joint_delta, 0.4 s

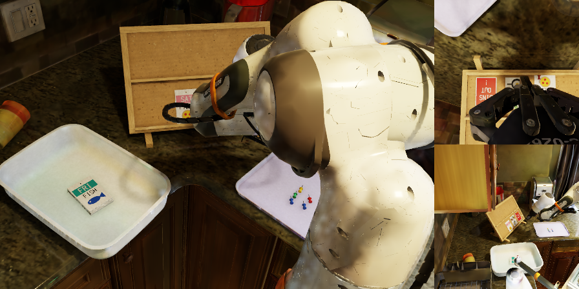R joints 29 1 -22 -140 2 172 -5, 600 76 133, 49 8 -87, -17 99 -1, 0. Camera -255 192 837, 73 -8 -68, -4 -100 8

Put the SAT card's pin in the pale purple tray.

R517554516498524610521527
